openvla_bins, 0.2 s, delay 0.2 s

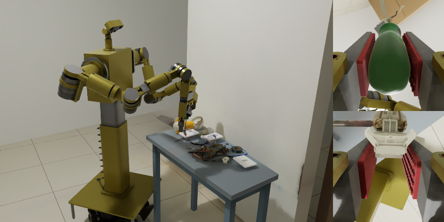R 83 97 1766, -4 82 57, -13 56 -82, 23. L 127 13 1898, -17 57 -80, 80 -39 -45, 24. Camera 873, 0 -94 -34

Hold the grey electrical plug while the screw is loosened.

128 128 128 128 128 128 0 129 127 127 139 79 194 0
